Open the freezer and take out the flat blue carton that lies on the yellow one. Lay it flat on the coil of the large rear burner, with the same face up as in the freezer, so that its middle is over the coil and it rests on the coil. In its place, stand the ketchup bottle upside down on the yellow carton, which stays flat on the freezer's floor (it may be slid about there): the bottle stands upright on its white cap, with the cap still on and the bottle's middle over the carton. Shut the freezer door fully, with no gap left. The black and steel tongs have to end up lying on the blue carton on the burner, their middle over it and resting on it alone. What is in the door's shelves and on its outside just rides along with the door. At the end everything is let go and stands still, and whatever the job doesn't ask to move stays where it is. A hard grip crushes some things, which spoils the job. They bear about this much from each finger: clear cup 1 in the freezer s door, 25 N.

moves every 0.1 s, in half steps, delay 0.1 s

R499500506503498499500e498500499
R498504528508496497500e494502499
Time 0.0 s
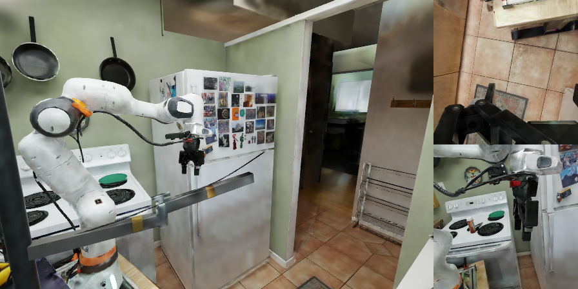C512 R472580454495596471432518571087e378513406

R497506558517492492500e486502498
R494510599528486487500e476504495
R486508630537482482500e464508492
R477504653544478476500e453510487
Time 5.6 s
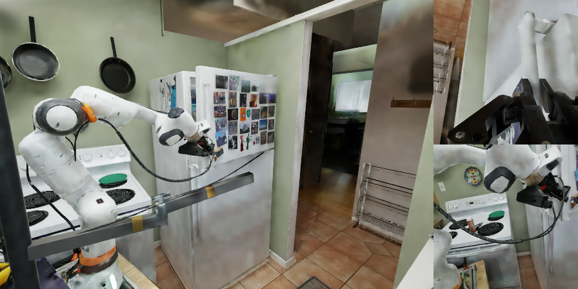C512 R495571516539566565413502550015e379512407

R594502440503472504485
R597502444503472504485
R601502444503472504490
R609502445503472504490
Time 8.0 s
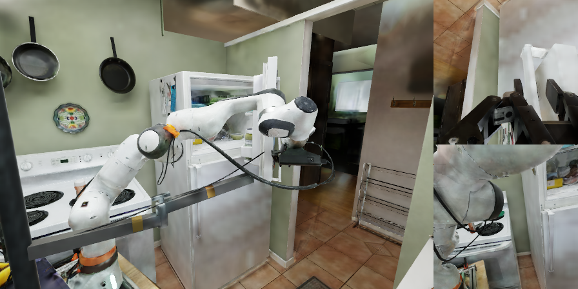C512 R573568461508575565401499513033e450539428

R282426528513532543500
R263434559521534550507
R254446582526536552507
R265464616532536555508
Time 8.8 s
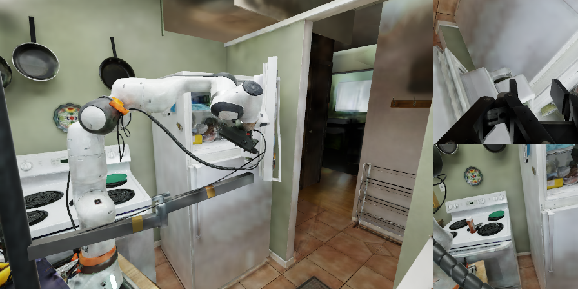C512 R526554482498569572421455541045e409513421

R348502689540532556500
R353498687539532558506
R357496683537532557500
R364494682535528558507
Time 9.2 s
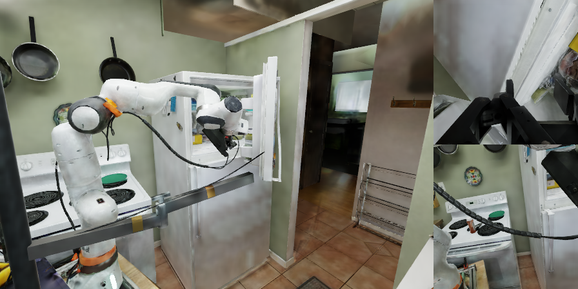C512 R508555512494556583442431543053e400511417

R370492680535522558500
R386492678533510557508
R401492679529502556506
R426494682528486553511
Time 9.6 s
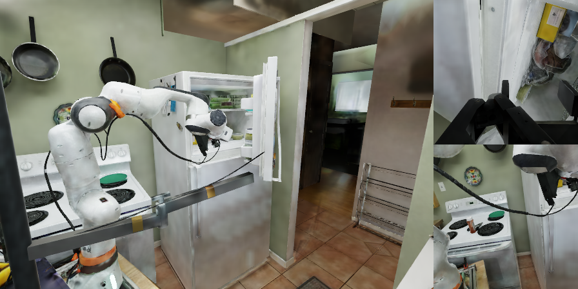C512 R491554540489540591466412534061e398511420

R447494689527476550507
R464490686525466545509
R477488681525460540500
R486484652521464532506
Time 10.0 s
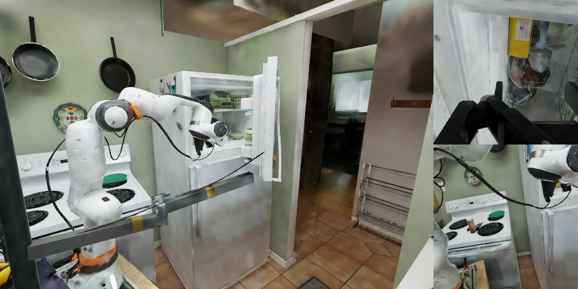C512 R482556565472524593484403520073e406515434

R489480627519470526500
R492476583511480518500
R492468545509486513500
R492462518507492510500
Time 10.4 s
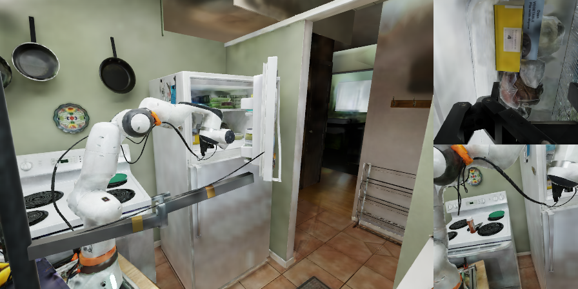C512 R481559583458515590492401512078e417522450

R489458504507494510500
R487460500507494510500
R485464500505494509500
R487474500504496506500
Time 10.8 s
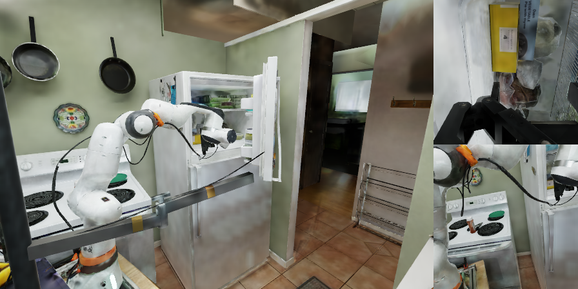C512 R481556584456513589493401511078e419524451

R491484500
R493492501
R496498498
hold
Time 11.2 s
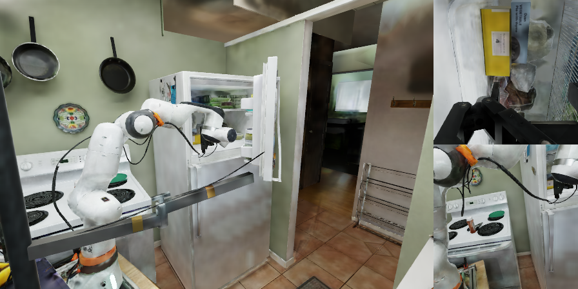C512 R480553584455511589495401510078e419524451

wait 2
R496500505e500500500
R484498521495494497500e507508510
R467494542489486495500e516518523
R453492564483478490500e526532539
R447492581478474485500e539548554
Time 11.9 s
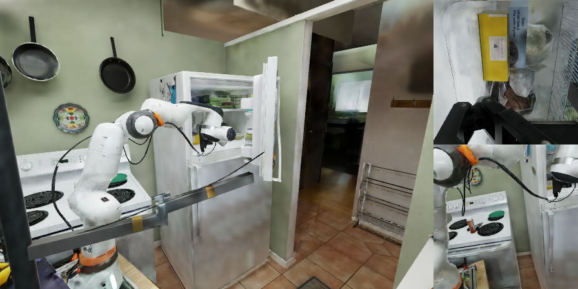C512 R476552587452512587495401511078e419525452

R450492589477472483500e549564565
R460490590475474482500e556574568
R475488581477478483500e561582568
R493484567481484484500e563586565
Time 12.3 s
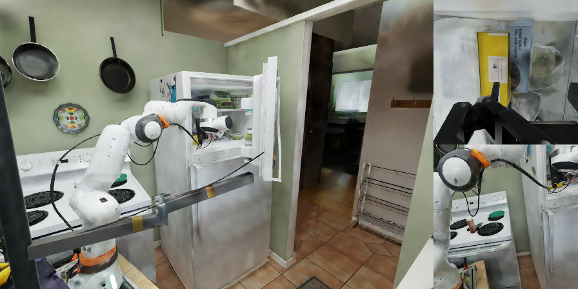C512 R466549598442524578486403520078e423530458

R509480553485490484500e558582556
R517482539489494486500e551574548
R519488526493496490500e540562536
R516496518496498494500e527546528
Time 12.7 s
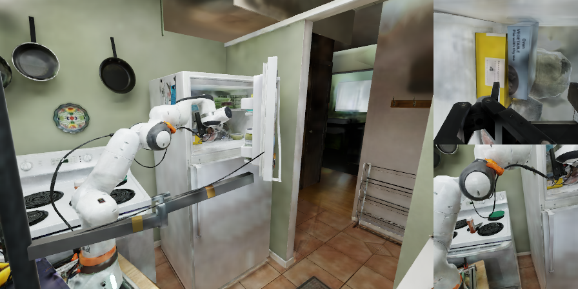C512 R464545604440533573479406526078e429538464

R512504512
R507510510
R503510508
R501510507495498496500
